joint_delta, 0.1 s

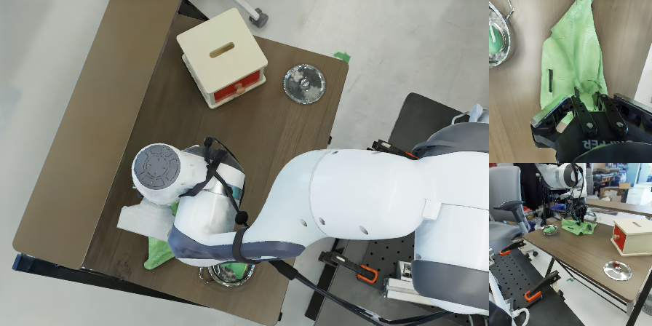R joints 16 57 -3 -80 1 144 93, 721 186 36, 10 2 -99, 97 21 10, 32. Camera 499 255 1102, 10 -19 -98, -89 -46 0

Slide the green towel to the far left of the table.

R505508499522504478510469
